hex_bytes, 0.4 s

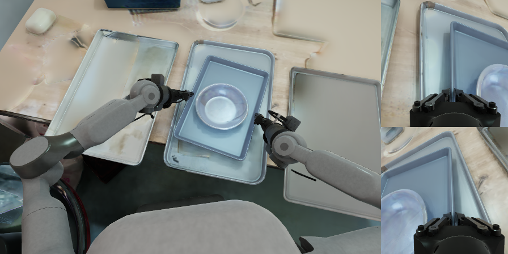R 271 882 431, -6 71 70, 86 40 -33, 11. L 4 883 532, 53 70 48, 85 -43 -31, 12. Camera 926, 0 92 39, 100 0 0

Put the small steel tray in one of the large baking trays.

8827AC77180B7FB7FAFFF87D85D76B800808806FFF
